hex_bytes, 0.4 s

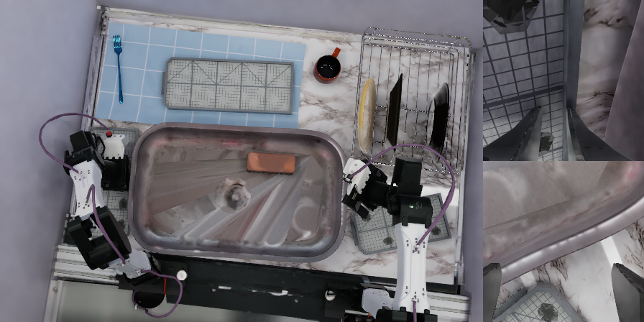R 282 1312 110, -62 72 31, 48 3 88, 69. L -339 1476 132, 31 95 2, 95 -31 -4, 17. Camera 1505, 0 99 14, 100 0 0

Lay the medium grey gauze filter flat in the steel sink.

8008008008008008002EF8068077F47F77FF7F9CF2
